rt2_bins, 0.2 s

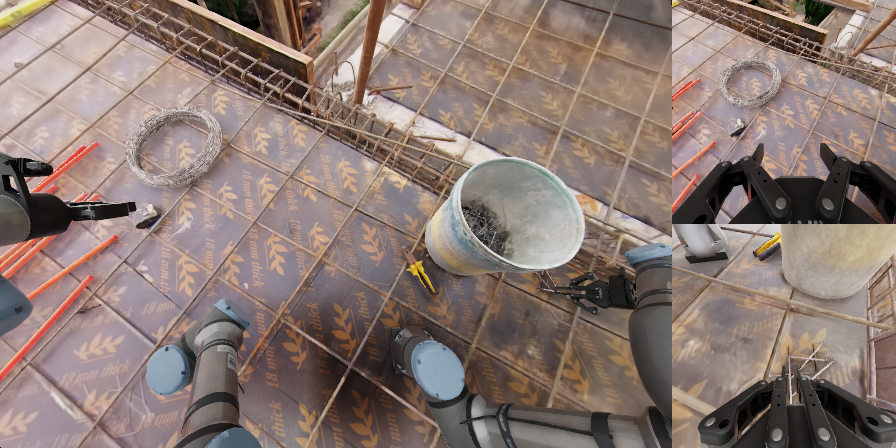R 187 -858 48, 13 52 -85, 98 -22 1, 15. L 376 397 426, 48 -1 -88, -3 -100 0, 87. Camera 178 -109 886, 30 2 -95, -1 -100 -3

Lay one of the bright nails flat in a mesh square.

0 129 132 126 124 126 130 211 128 128 128 128 128 128 0
